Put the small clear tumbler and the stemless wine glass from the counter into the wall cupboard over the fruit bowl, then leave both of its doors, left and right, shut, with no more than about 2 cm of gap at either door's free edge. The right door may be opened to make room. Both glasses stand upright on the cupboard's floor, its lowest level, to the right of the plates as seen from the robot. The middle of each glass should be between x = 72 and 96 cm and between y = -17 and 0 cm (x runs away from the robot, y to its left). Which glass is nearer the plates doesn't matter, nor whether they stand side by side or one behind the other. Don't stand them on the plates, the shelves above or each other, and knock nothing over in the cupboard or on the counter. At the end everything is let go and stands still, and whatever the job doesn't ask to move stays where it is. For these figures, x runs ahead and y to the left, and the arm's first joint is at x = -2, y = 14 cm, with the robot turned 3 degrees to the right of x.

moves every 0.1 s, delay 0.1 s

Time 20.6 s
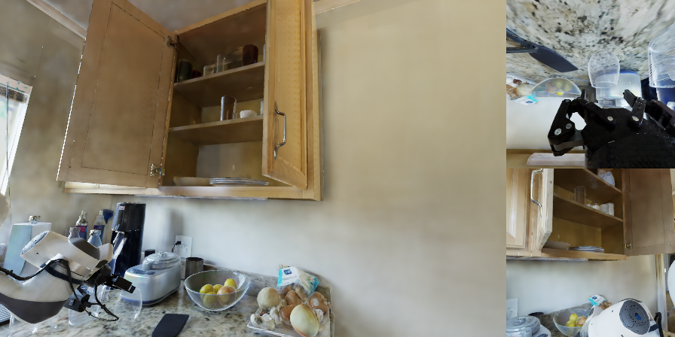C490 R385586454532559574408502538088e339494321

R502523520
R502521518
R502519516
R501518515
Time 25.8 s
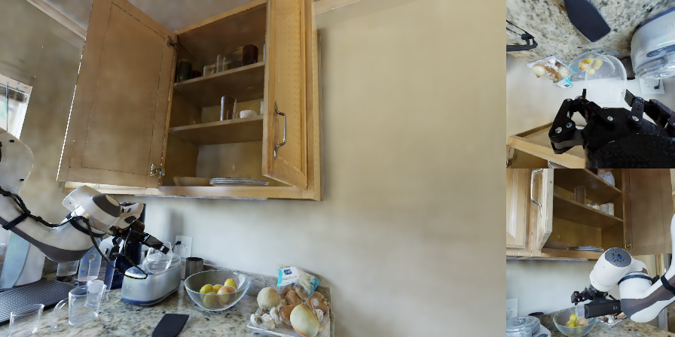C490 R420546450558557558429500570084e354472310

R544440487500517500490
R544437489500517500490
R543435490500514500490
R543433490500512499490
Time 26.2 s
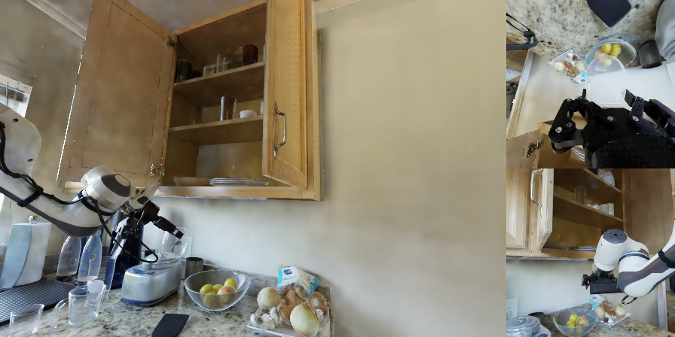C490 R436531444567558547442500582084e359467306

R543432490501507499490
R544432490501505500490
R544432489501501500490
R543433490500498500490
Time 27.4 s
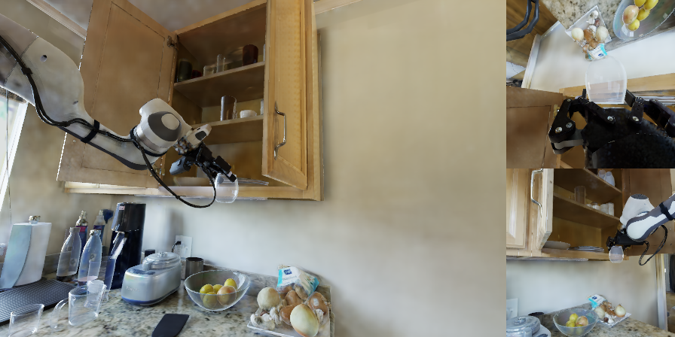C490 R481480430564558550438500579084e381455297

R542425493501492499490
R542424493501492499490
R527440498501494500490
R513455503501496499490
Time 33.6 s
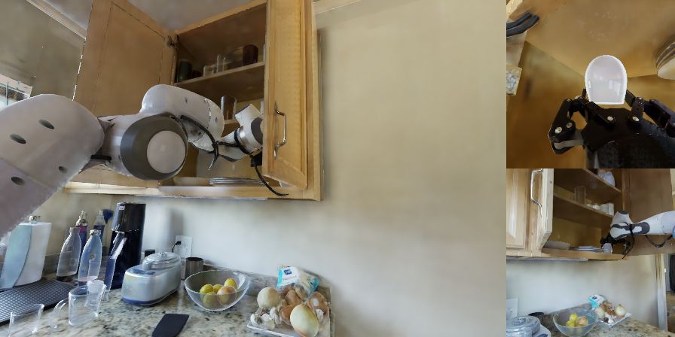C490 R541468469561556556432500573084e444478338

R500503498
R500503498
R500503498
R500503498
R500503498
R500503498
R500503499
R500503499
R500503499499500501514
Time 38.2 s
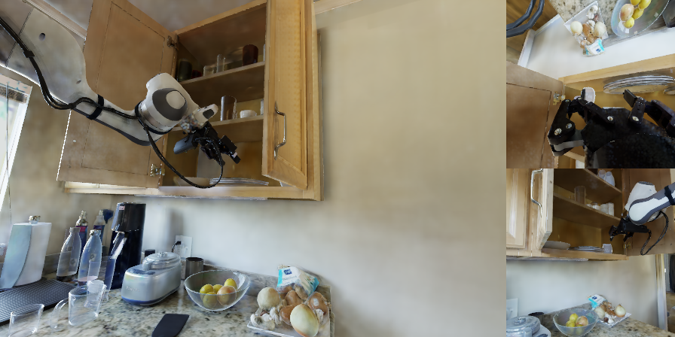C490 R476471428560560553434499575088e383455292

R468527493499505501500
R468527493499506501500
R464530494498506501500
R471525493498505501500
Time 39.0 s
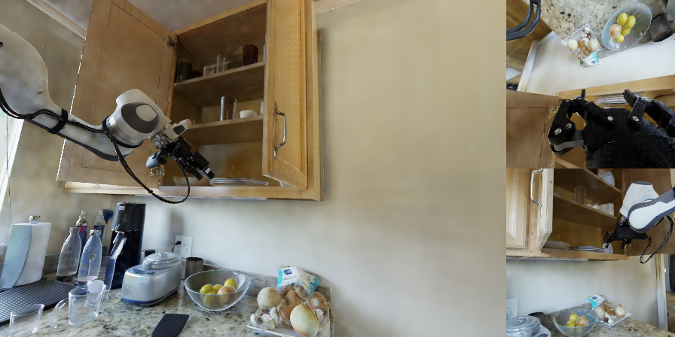C490 R456485428560563550437498578088e372459287

R470525492498506500500
R469525492498506500500
R465528493498506501500
R471524493498506501500
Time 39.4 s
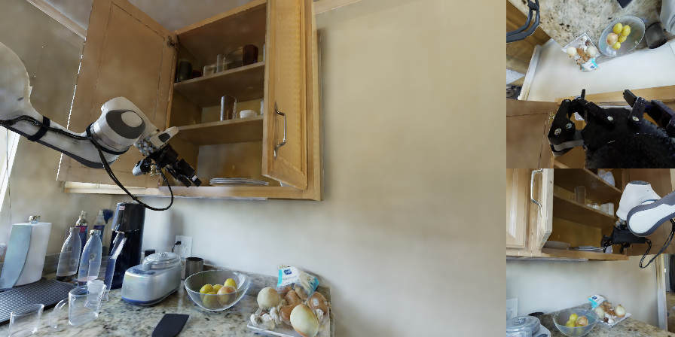C490 R446492428561564547439499579088e367461285

R470525493498506501500
R468526493498506501500
R464529494499506501500
R470524494499505501500
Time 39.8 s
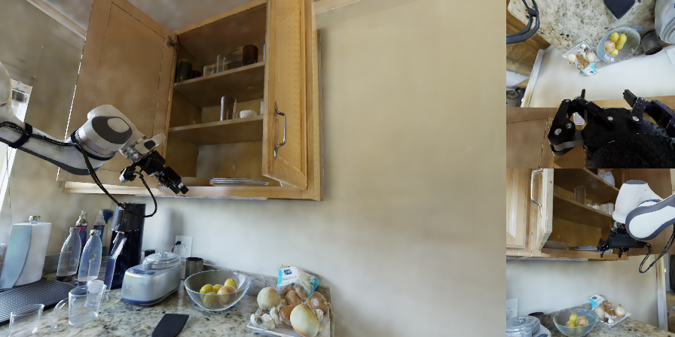C490 R436499427561565545441500581088e364463284

R469524494499505501500
R468525493499506501500
R464528494499506502500
R471524494499505501500
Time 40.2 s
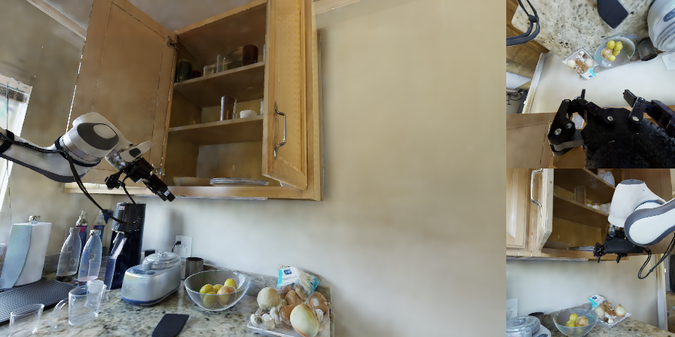C490 R426505427562566543443500582088e360465283

R470524494499505501500
R469525494499505501500
R464528494499506502500
R471524495499505501500
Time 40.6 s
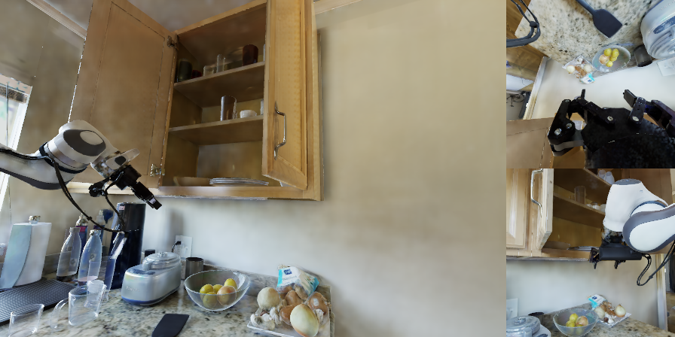C490 R416512427562567541445500583088e358467282

R470523495499505501500
R468524495499504501500
R464526496499504501500
R470521496499503501500
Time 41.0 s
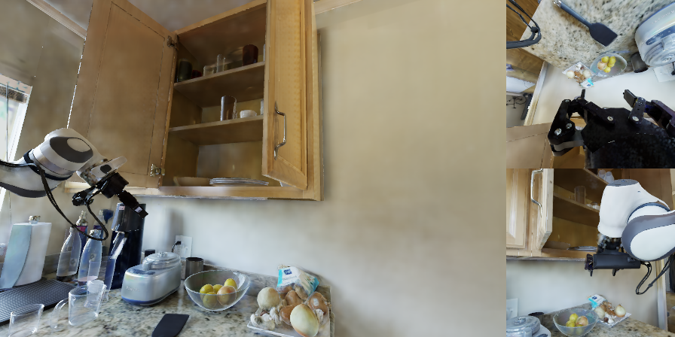C490 R406520426561568540446500584088e355469281

R469521496
R467522497499502500500
R462525497
R469520497
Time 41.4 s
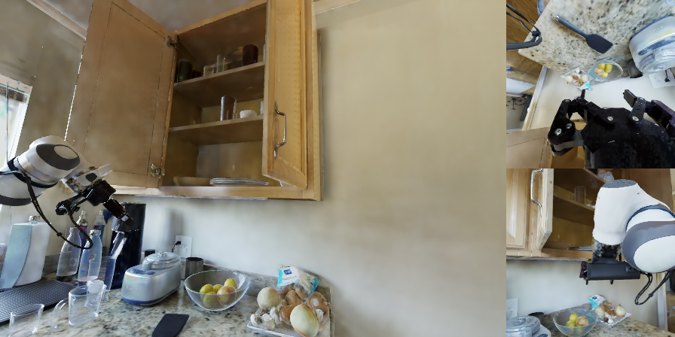C490 R396527426561569540445500584088e354471280

R468520497500501500500
R467520498500500500500
R463524498500499500500
R469519499
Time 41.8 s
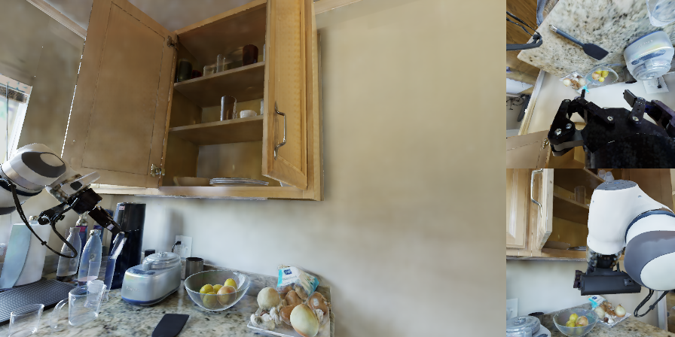C490 R386533425560569540443501582088e352472280

R468520499501500500500
R466521500501499500500
R461524501
R468519502501499500500
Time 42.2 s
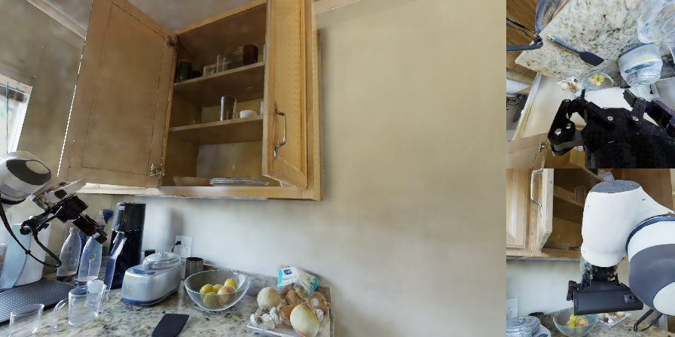C490 R376540424558570542441501581088e350474280

R468520503502499500500
R468521504502499500500
R464524505502499500500
R471519506
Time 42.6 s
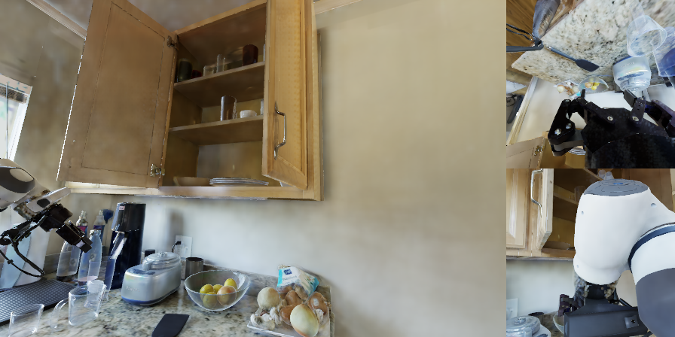C490 R366547423557570543438501579088e349475280

R469520506502499499500
R467521507502499500500
R462524507502498500500
R469520507
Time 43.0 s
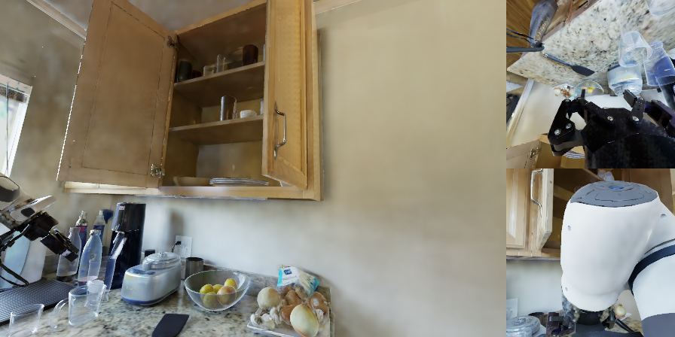C490 R356553423555570545436501577088e346478281

R469520507502499499500
R467521507502499500500
R462524507502498500500
R468520507
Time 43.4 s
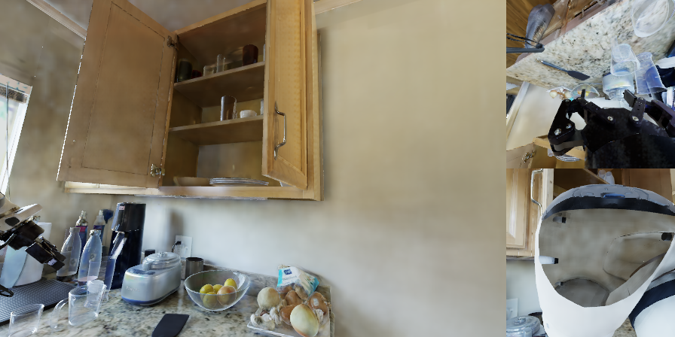C490 R346560423554570547433501575088e343481282

R467521507502499500500
R465522507502498500500
R460525507
R467521507502499500500
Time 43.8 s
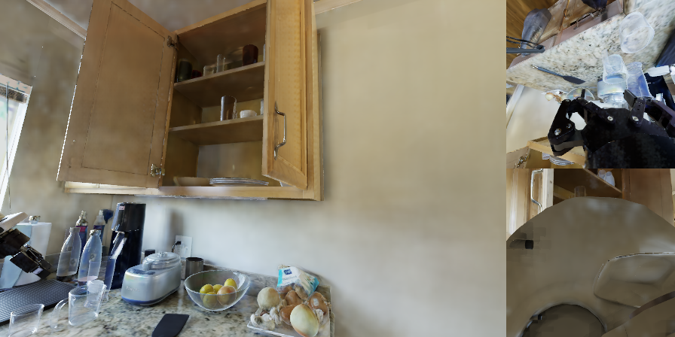C490 R336566423552570549431501572088e340484283

R466522507502499500500
R465523507502498499500
R462525507
R467522507502499500500
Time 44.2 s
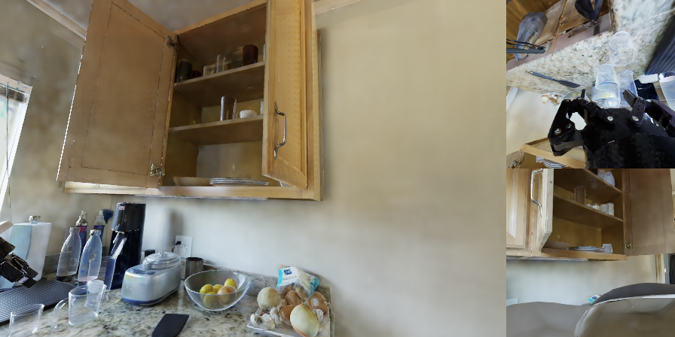C490 R326573423550570551428501569088e337489285

R470520507502499500500
R474517507
R476515507
R478513506501500500500
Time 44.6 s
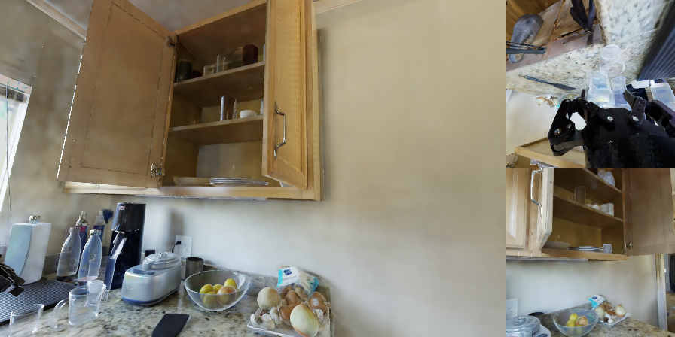C490 R319578423549570553426501567088e334493286

R481512505
R485510504
R487509504
R488508503
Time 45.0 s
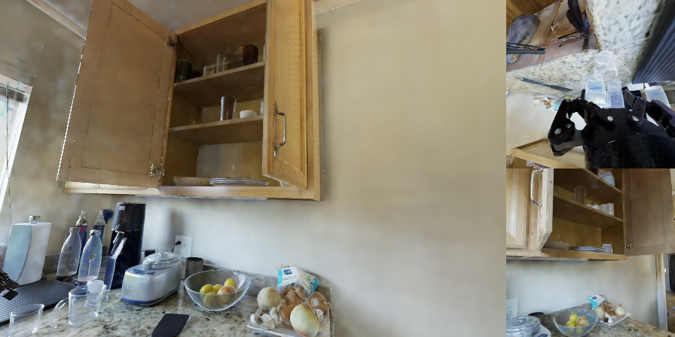C490 R315581424548569554425501566088e332496287

R488508503500502501500
R488508502
R490507502
R493505502
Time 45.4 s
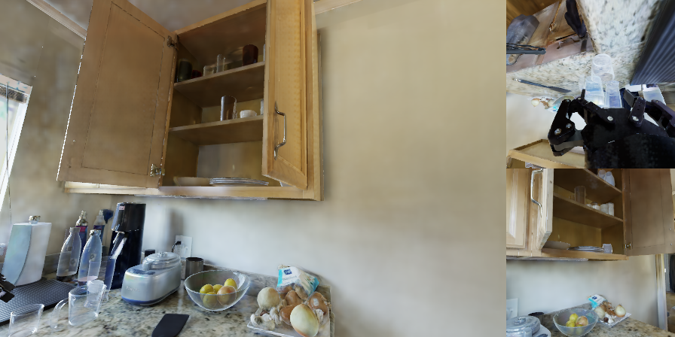C490 R312582424547570554424501565088e332497287

R495504502
R496503502
R496503502
R496503502
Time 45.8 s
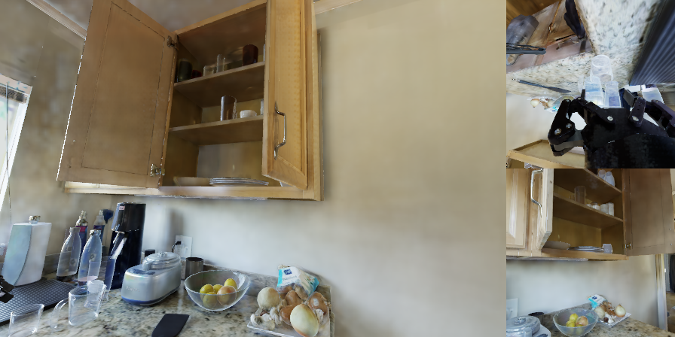C490 R312583424548570554425501566088e331498288

R497503502
R498502502
hold
hold
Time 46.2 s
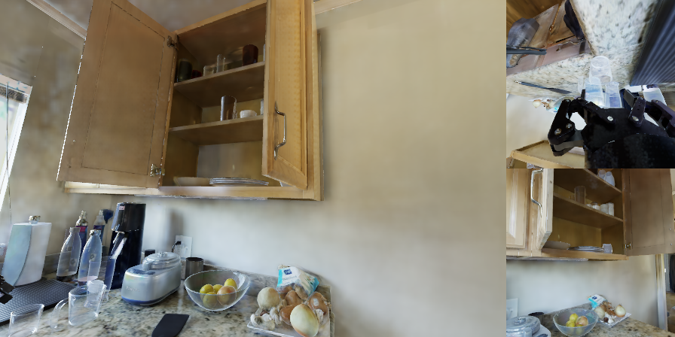C490 R311583425548570553426500567088e331498289

hold
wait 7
R505510503
R509520508
R515532514
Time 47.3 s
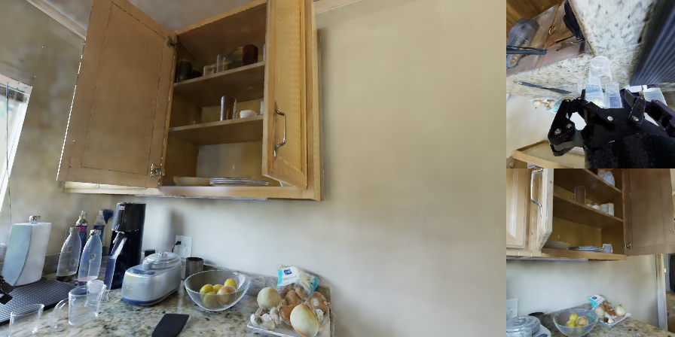C490 R311585425549570552427501568088e330500290

R517537520
R516534520
R513529519
R509524516
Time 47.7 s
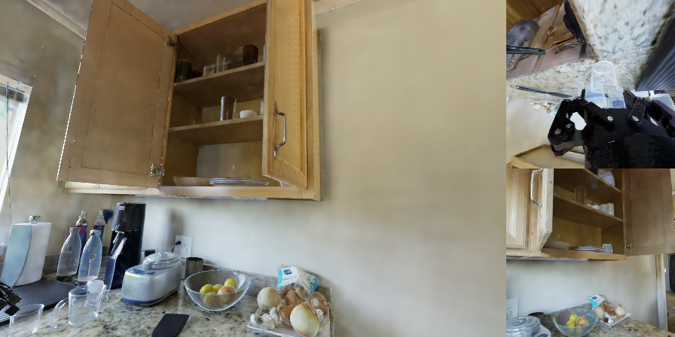C490 R317595429550570551427501569088e329503294

R505520513502497500500
R503516511501497500500
R502513510
R501511510
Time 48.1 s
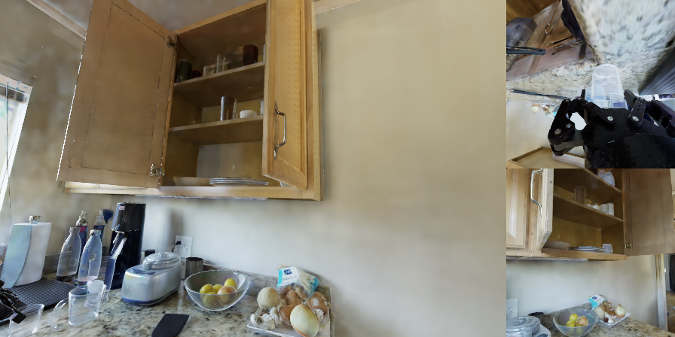C490 R319600431550569552427502568088e327507296

R501510510
R500510510
R500510510
R499509510
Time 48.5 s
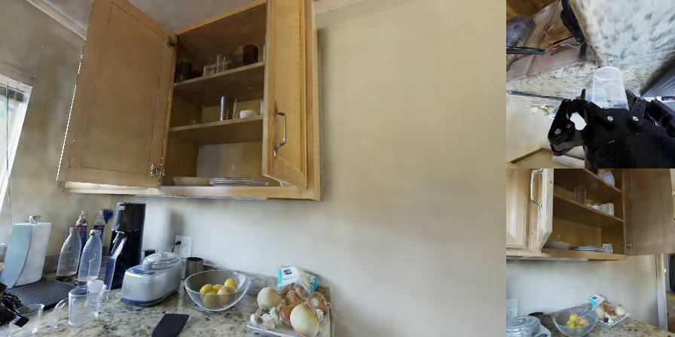C490 R320603432550570552427502569088e327508297

R498506509
R497504508
R496502507
R496502506
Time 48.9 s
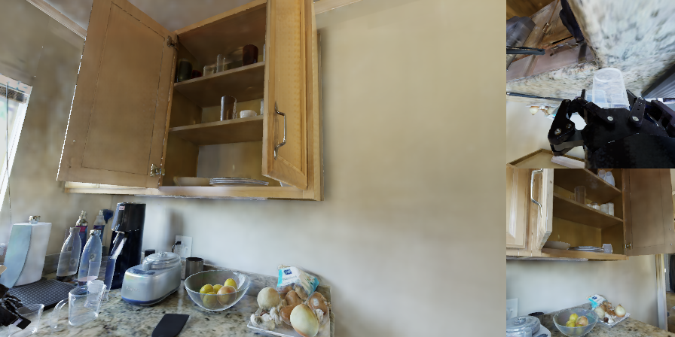C490 R321604433550569552427501568088e327509298

R497501505
R499501503
R499500502
hold
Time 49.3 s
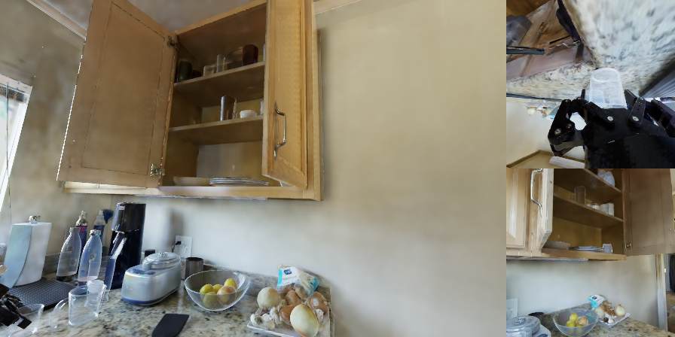C490 R320605434549569553426500567088e327510299

hold
hold
hold
hold
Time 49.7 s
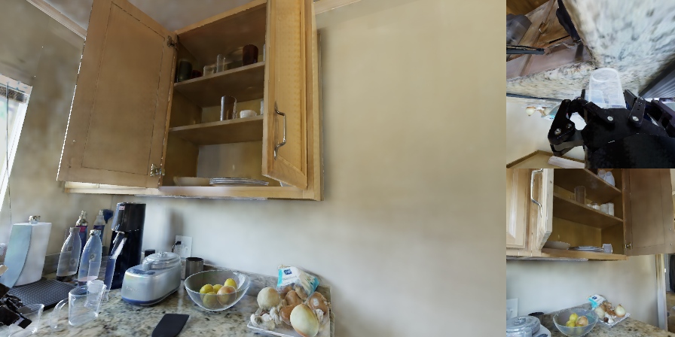C490 R320604434548569553426501567088e327510299

R501500499500500500460
R501500499500501500460
R501500499500501500460
R501500500500500500460
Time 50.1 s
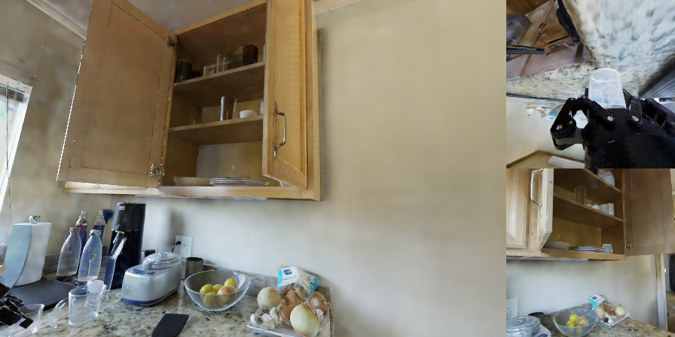C490 R320604434548570553426501567071e327510299

R501500500500500500460
R501500500500500500460
R501500499500500500460
hold
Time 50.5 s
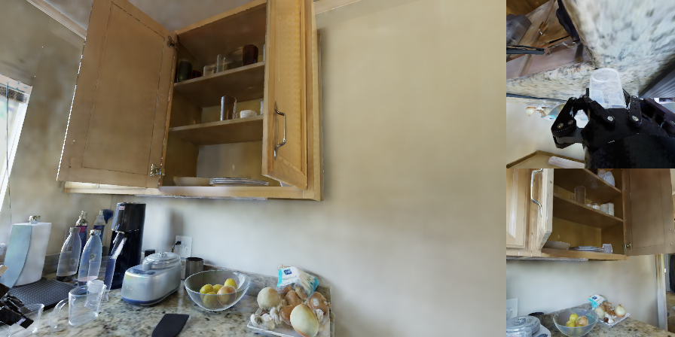C490 R320604435548569553426501567071e327509298

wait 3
R501492499
R501483500
R502473497
R502463493500501500490
R504454481
R506450470499503501490
R514449460498504501490
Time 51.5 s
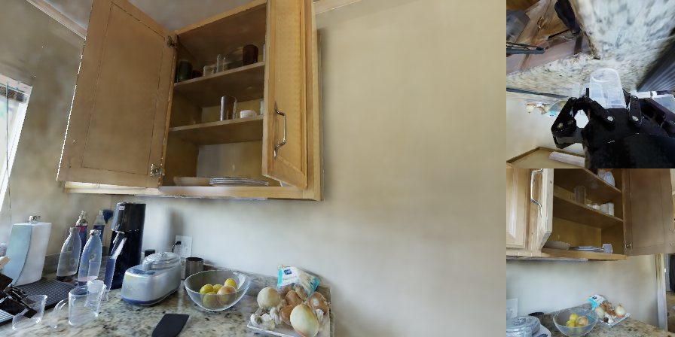C490 R320594434549568555426499567071e328506295

R521450455498505500490
R533452455497504500490
R542454458497504500490
R554454467497503500490
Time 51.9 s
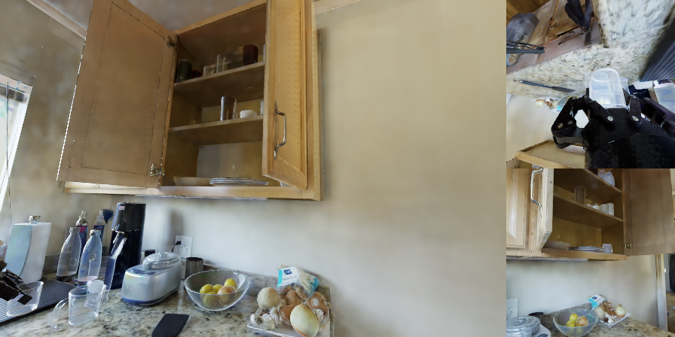C490 R325580424550568553428498570071e332498284

R562455475497503500490
R568455484497502500490
R571456490497501500490
R571457495
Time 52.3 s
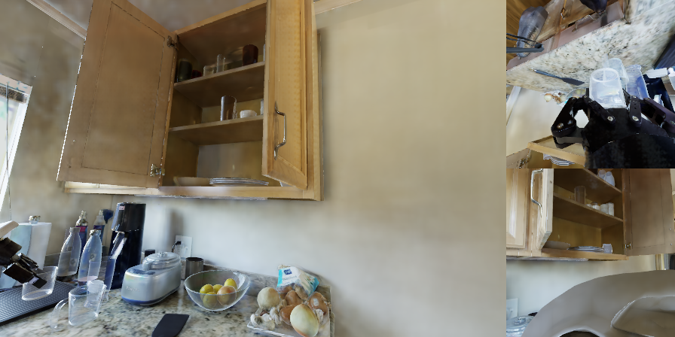C490 R343566421553568551431499572071e338489276

R569458496
R568459497
R566459497
R566460497
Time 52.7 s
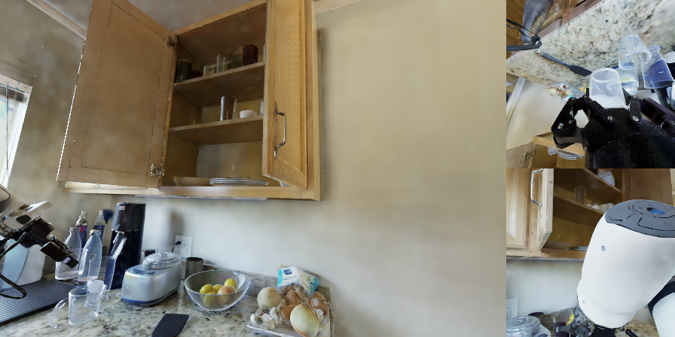C490 R364551422553568550431500573071e344482274

R565460498
R565461498
R564461499
R564461500
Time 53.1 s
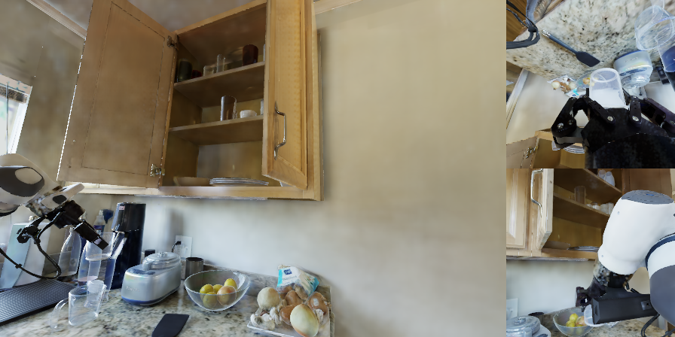C490 R385537422553569550431499573071e350476272

R564461501
R564461501
R564461502498499500490
R564461503
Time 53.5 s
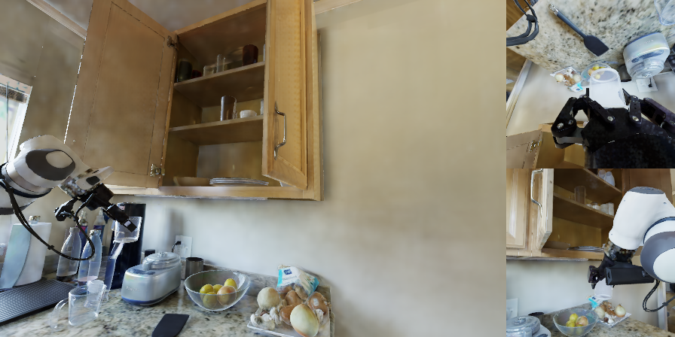C490 R405524423553569550432499573071e355471273

R564460504
R564458507
R565457508
R566456510
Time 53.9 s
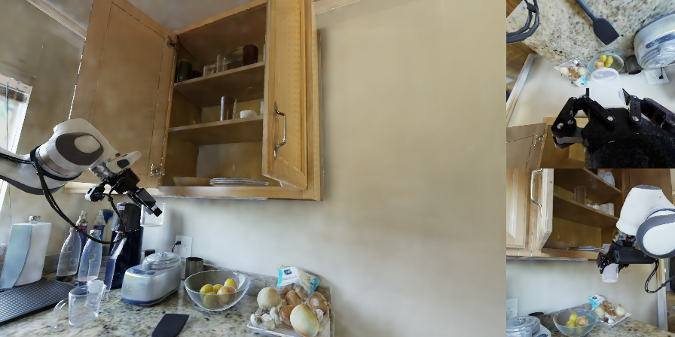C490 R424511423552569550432499573071e361467276

R567456510
R567456511
R568457511498500500490
R568457511
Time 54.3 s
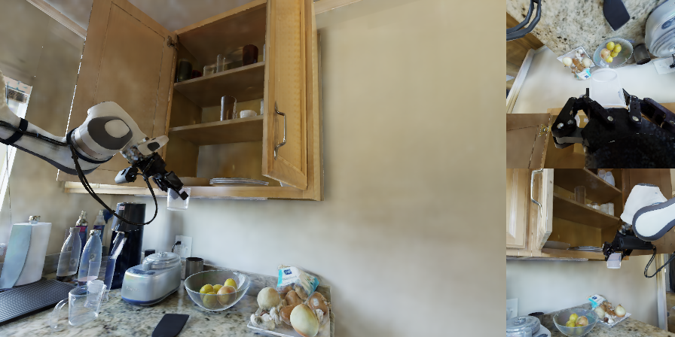C490 R443497424553568551431499573071e368462281

R568457510
R568457510497500501490
R569457510497500501490
R570457510497500501490
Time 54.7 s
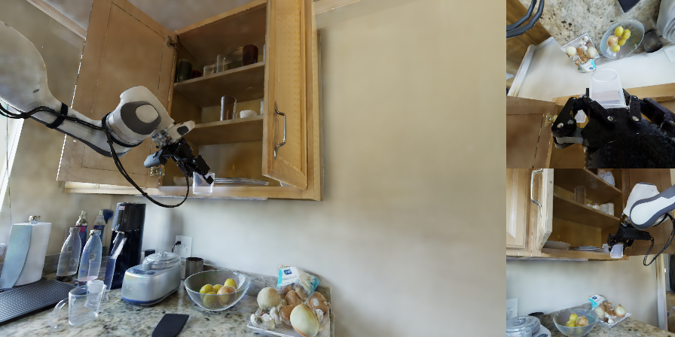C490 R463483426553568551432498573071e377457287

R570458510497500501490
R570458511496500500490
R571458511496500500490
R551471511497500501490
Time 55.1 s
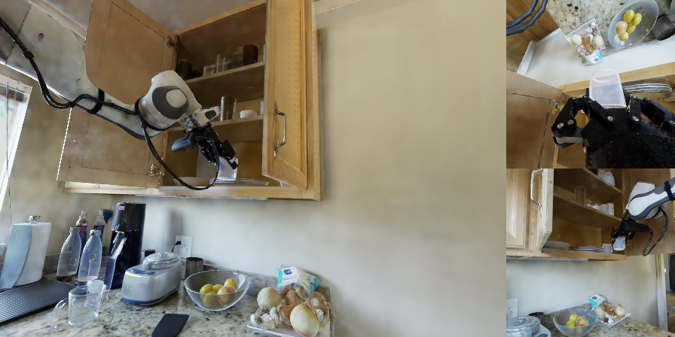C490 R483470426553568551432499573071e387454293

R532484509497500501490
R515496508497500501490
R505501505496500500490
R502502502496500500490
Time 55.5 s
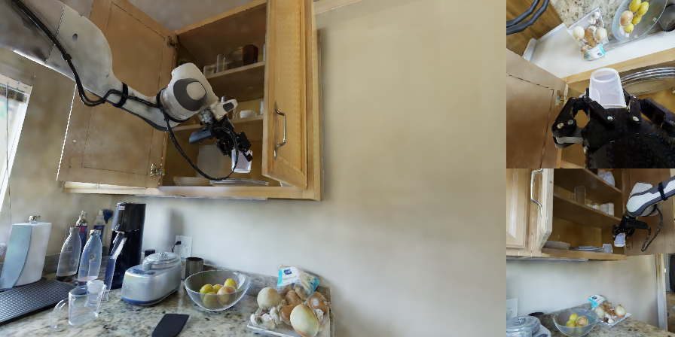C490 R490466428552568551432498573071e394452298

R501502501497500500490
R501502502
R501502502
R501502502
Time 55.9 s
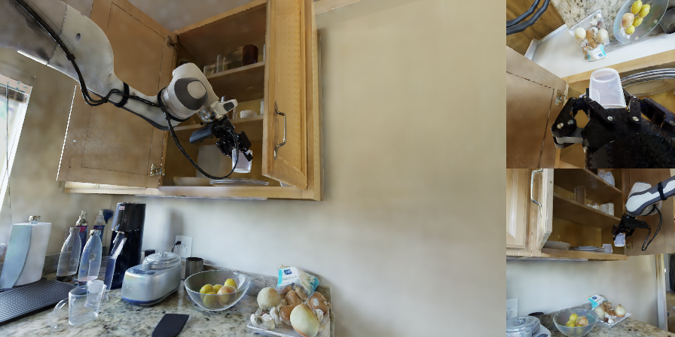C490 R490466429553569549432500573071e395452298

hold
hold
hold
hold
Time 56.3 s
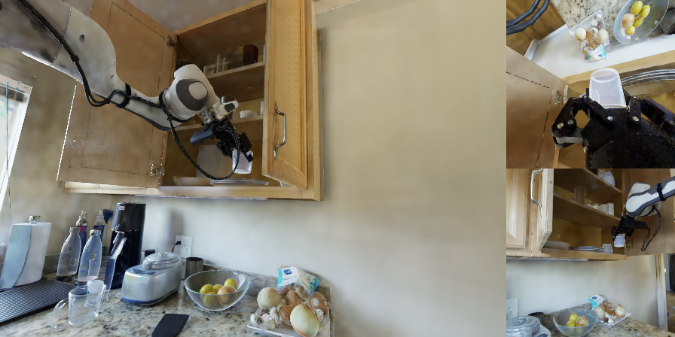C490 R491466429552570549431500573071e397452299

hold
R509502507
R518504516
R529506526
R536508534
R536507536
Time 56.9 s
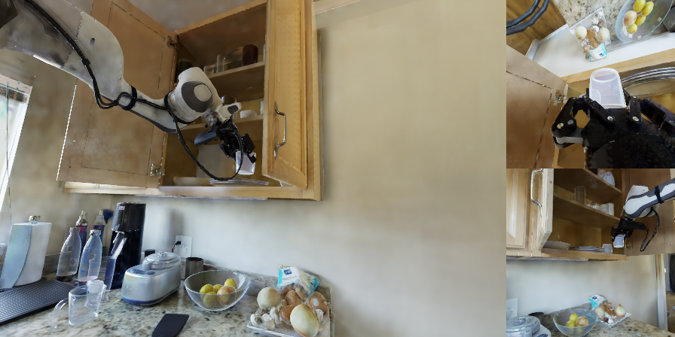C490 R496468433553570548432501573071e402452303

R538506538
R539504539
R535502536
R533503535
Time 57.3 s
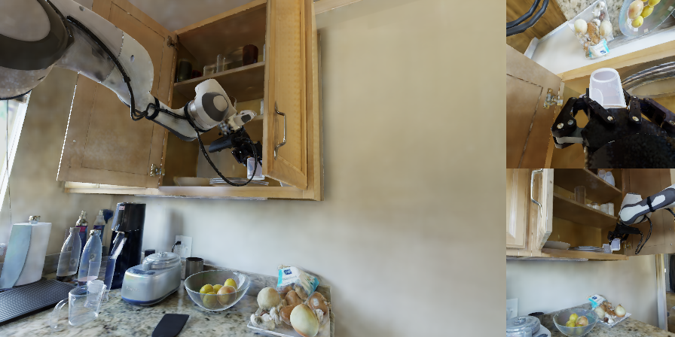C490 R506471442553570548432501574071e413454310

R530503532
R525503529
R520503525
R515503522
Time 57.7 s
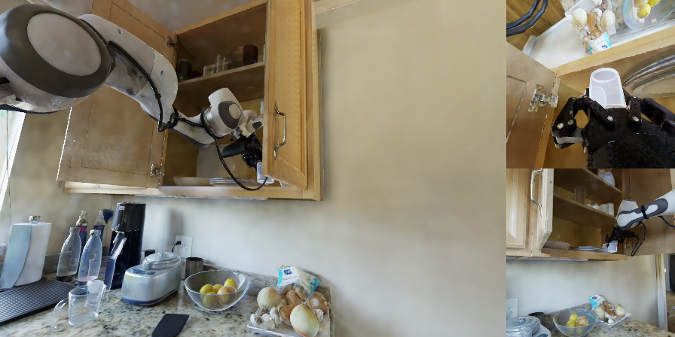C490 R515473449553570548432501574071e422457317

R511502519
R509501516
R506500513
R504502510
